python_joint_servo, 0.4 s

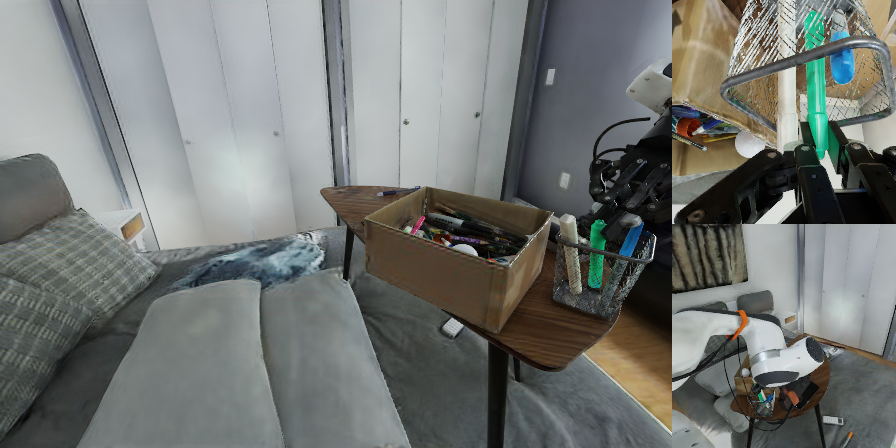R joints -3 -41 -22 -159 28 106 -119, 291 30 129, 0 70 -71, -100 0 1, 16. Camera 43 467 332, 86 -27 -43, -32 -95 -6
arm.servo_j([-0.053, -0.723, -0.392, -2.776, 0.489, 1.843, -2.079])
arm.gripper.move(0.016)

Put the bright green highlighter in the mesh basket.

arm.servo_j([-0.070, -0.705, -0.399, -2.801, 0.463, 1.887, -2.114])
arm.gripper.move(0.000)
